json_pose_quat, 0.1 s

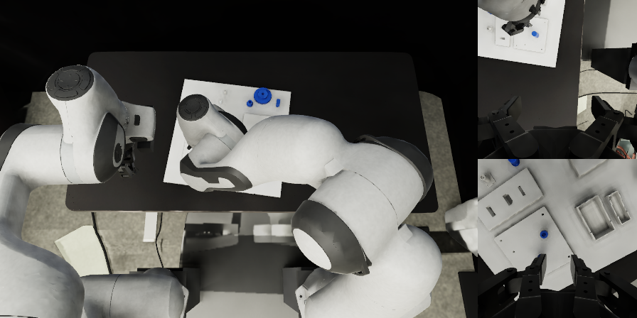R 401 104 98, 0 -1 -100, -65 -76 0, 31. L 329 255 327, 0 -1 -100, -100 -2 0, 85. Camera 62 6 1108, 31 0 -95, 0 -100 0
{"right": {"position": [0.401, 0.104, 0.098], "rotation": [0.003, 0.939, -0.344, 0.003], "gripper": 0.031}, "left": {"position": [0.329, 0.255, 0.327], "rotation": [0.001, 0.712, -0.702, 0.003], "gripper": 0.085}}

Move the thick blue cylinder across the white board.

{"right": {"position": [0.399, 0.069, 0.099], "rotation": [-0.002, 0.954, -0.299, 0.002], "gripper": 0.035}}
